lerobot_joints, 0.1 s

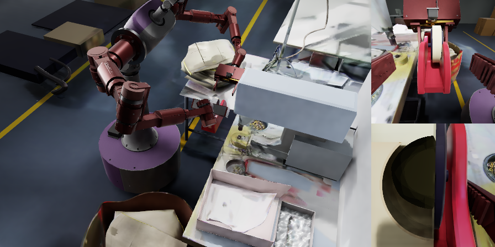R joints 44 48 -23 -101 128 36 -56, 542 -124 94, -1 71 -71, 100 0 -1, 66. L joints -22 50 11 -100 9 -28 -73, 549 1 134, -4 -98 -22, -100 4 0, 91. Base. Camera 817 -1210 1058, -27 68 -69, 93 37 0
{"right_j1.pos": 44.1, "right_j2.pos": 48.4, "right_j3.pos": -22.5, "right_j4.pos": -100.7, "right_j5.pos": 128.2, "right_j6.pos": 36.3, "right_j7.pos": -56.1, "right_grip.pos": 72, "left_j1.pos": -21.8, "left_j2.pos": 50.4, "left_j3.pos": 10.7, "left_j4.pos": -99.6, "left_j5.pos": 9.0, "left_j6.pos": -27.8, "left_j7.pos": -72.5, "left_grip.pos": 99, "forward.pos": 0.0, "left.pos": 0.0, "turn_left.pos": 0.0}

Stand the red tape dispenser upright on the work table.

{"right_j1.pos": 44.2, "right_j2.pos": 48.4, "right_j3.pos": -22.5, "right_j4.pos": -100.8, "right_j5.pos": 128.3, "right_j6.pos": 36.2, "right_j7.pos": -56.0, "right_grip.pos": 28, "left_j1.pos": -21.8, "left_j2.pos": 50.8, "left_j3.pos": 10.7, "left_j4.pos": -99.3, "left_j5.pos": 9.0, "left_j6.pos": -27.6, "left_j7.pos": -72.5, "left_grip.pos": 100, "forward.pos": 0.0, "left.pos": 0.0, "turn_left.pos": 0.0}
